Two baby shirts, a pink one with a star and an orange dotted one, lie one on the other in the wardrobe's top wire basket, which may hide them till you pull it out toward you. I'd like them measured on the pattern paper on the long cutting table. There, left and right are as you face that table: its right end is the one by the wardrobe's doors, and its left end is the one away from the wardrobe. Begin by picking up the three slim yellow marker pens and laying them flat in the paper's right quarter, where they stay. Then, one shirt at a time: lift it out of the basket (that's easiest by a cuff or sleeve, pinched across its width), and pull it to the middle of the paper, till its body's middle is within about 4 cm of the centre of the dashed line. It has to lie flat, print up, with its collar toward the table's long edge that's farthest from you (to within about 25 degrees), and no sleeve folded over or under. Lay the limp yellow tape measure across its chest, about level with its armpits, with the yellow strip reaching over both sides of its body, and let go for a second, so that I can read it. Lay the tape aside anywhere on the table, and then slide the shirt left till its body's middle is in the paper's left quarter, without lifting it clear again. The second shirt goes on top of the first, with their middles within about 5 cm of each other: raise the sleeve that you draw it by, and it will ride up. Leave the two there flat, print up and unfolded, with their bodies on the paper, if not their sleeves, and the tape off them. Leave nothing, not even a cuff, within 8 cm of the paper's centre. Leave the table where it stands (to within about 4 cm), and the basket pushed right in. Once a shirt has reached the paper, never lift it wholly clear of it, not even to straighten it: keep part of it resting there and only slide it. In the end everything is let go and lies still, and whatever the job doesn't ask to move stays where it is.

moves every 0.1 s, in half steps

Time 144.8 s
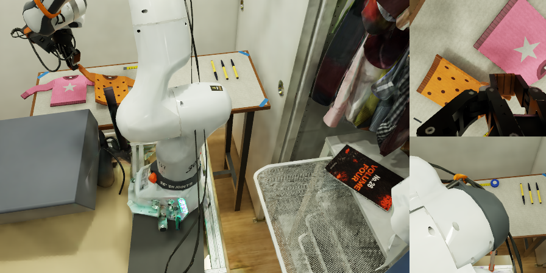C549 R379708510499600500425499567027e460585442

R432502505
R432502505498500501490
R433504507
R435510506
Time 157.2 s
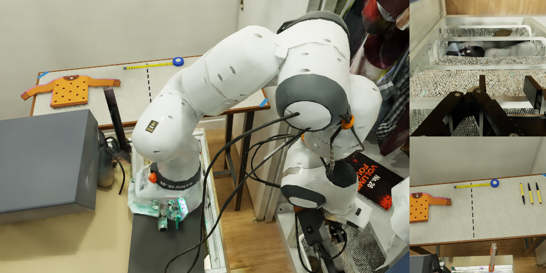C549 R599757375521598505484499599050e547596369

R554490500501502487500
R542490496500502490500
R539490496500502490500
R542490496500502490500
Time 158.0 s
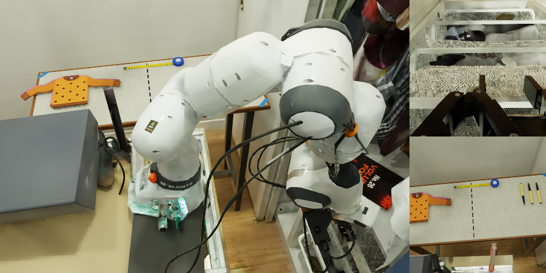C549 R607757377528596505484499599050e549599368

R531490495500502493500
R525490494
R522490493
R522490493
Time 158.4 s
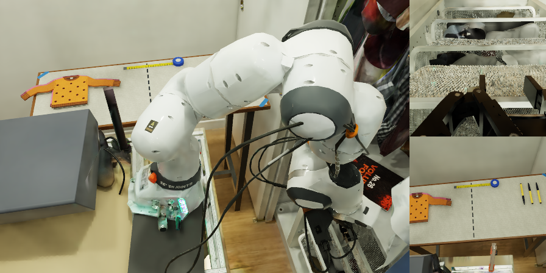C549 R607757377528596505484499599050e549599368

R522490493
R522490493
R522490493
R522490493
R527490493
R532488493
R538488494
R540488493
R538488494
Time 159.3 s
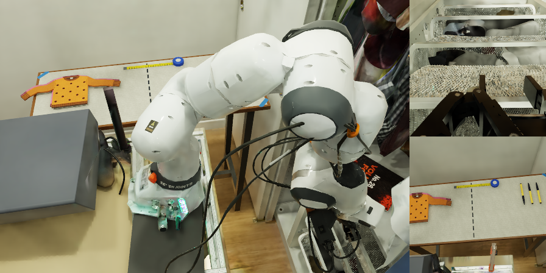C549 R610757377528596506484499599050e549599368

R537486493
R537486493
R538486492
R537486493
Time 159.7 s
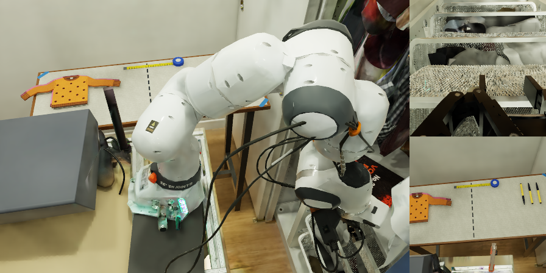C549 R613756377528596506484499599050e550600369

R537486493
R537486493
R540486493
R538486494
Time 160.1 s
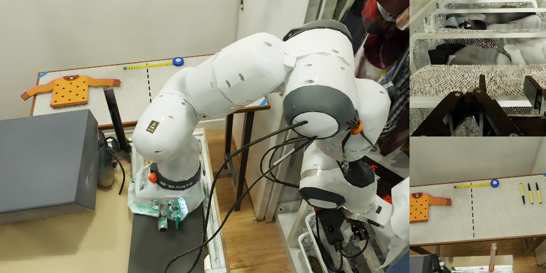C549 R615756377528596506484499599050e550600369

R538486494
R542486494498502494500
R548486494498502494500
R500500500500500500500
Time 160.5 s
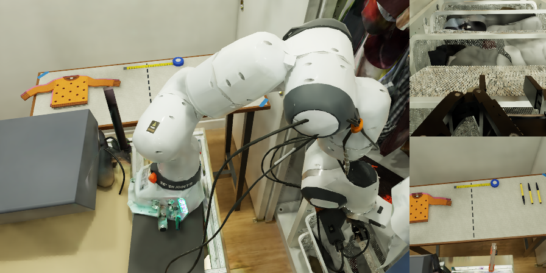C549 R615757377527596506484499599050e550600370

hold
R490500500
R490500500
R494498499
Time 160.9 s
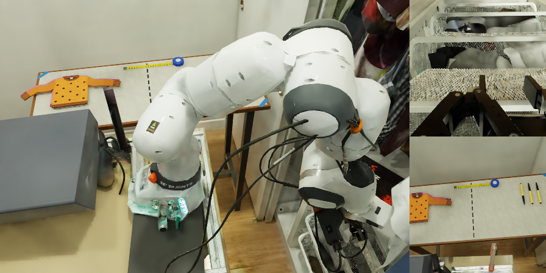C549 R614757377527596506484499599050e549599370

R482488496
R464480492500500503500
R446464488
R444454489498500504500
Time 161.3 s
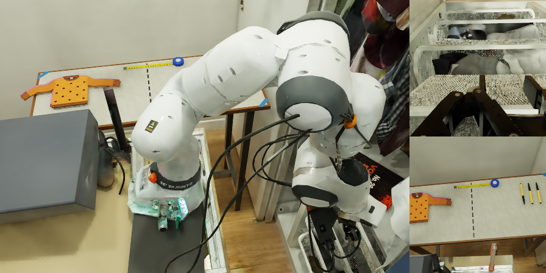C549 R606752375525597505485499599050e545594369

R440438492498500507526
R440422492498500507526
R452428493499500506535
R461446494499500506526
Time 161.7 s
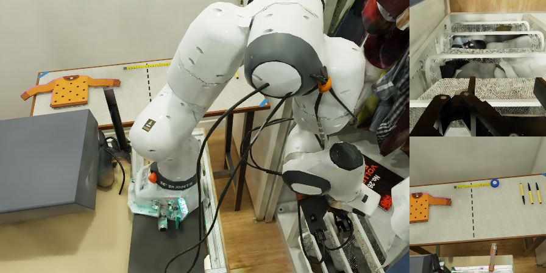C549 R596739373521598503485500599077e532581372

R483480497500500503516
R497494502500500500507
hold
hold
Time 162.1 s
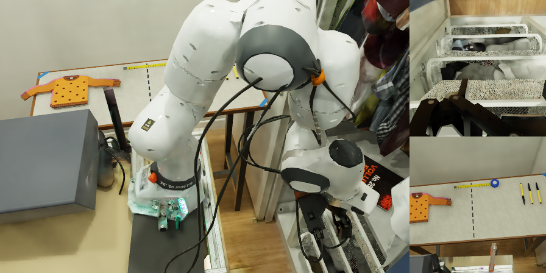C549 R594737374520598503485500599088e530578373

hold
hold
hold
hold
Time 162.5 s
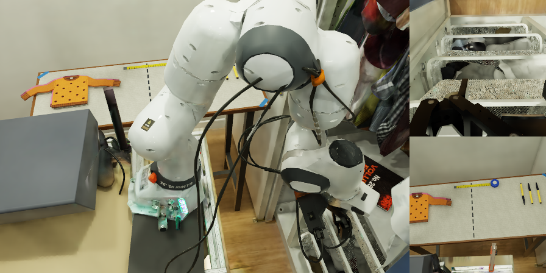C549 R594737373520598503485500599088e530578373

hold
hold
hold
hold
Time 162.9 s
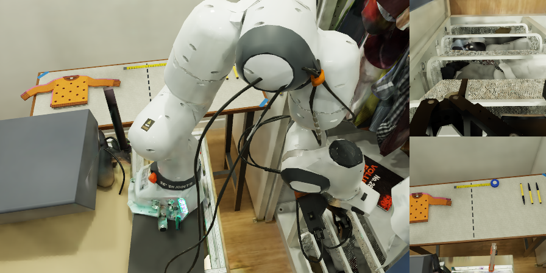C549 R594737373520598503485500599088e530578373

hold
hold
hold
hold
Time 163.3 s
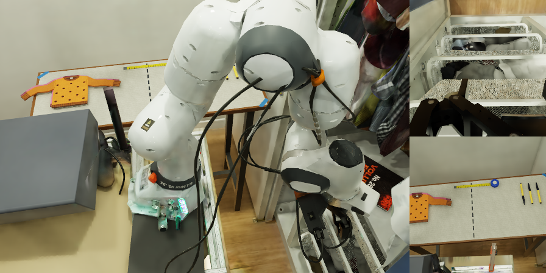C549 R594737374520598503485500599088e530578373

done
